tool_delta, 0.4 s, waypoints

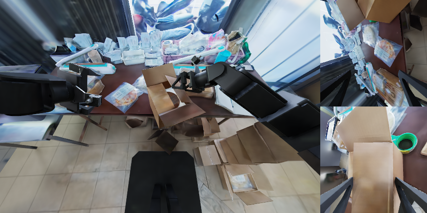R 94 342 300, -65 72 26, 76 58 31, 87. L -234 265 225, 23 70 67, -24 71 -66, 99. Base. Camera 565, 0 87 50, 100 0 0

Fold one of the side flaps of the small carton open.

R499505499499500502513 L500500500500500500500 B500500500
